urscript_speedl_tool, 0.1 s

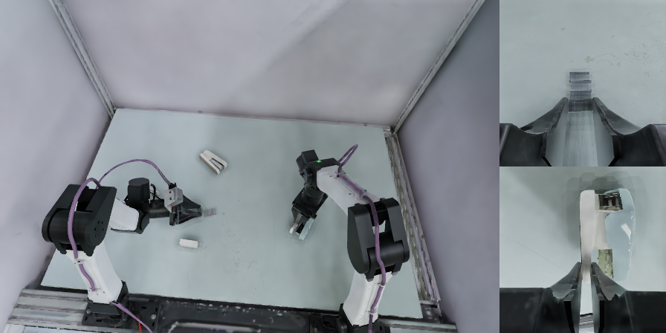R 177 891 379, -1 100 0, 79 0 -62, 9. L -148 901 411, 96 20 20, 20 1 -98, 23. Camera 938, 2 84 54, 100 -2 0

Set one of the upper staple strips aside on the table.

speedl(in_tool([-0.004, 0.003, 0.001, 0.00, 0.00, 0.00]), a=5) # right
rq_move(255) # right
speedl(in_tool([0.000, 0.000, 0.000, 0.00, 0.00, 0.00]), a=5) # left
rq_move(255) # left
